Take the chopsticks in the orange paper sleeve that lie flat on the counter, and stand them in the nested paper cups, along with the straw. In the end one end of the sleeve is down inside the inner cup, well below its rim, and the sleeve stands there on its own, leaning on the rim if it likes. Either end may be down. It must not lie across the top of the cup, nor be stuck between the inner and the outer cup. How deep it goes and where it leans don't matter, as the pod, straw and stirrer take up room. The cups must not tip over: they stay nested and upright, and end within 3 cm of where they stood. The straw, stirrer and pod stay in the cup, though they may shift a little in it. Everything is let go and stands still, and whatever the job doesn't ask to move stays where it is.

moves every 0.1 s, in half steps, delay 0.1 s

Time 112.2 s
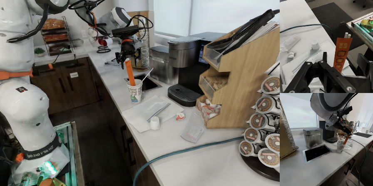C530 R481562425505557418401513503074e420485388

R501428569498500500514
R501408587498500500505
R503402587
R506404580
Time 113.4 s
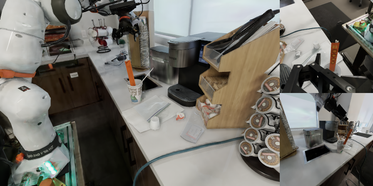C530 R479537442503558419401512505088e422494400

R509498507494494501500
R507500505
hold
hold
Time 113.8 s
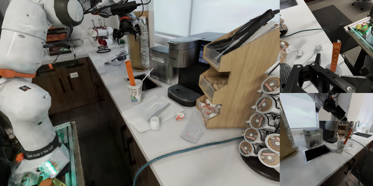C530 R480537443505556417401512502088e423496402

R501498496
R499498496
hold
hold
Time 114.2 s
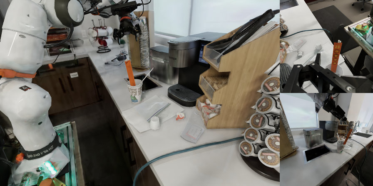C530 R481536443505556417401512503088e422496402

hold
hold
hold
hold
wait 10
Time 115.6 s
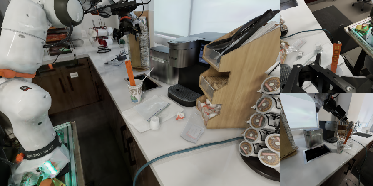C530 R481537442505556417401512502088e422496402

hold
hold
hold
hold
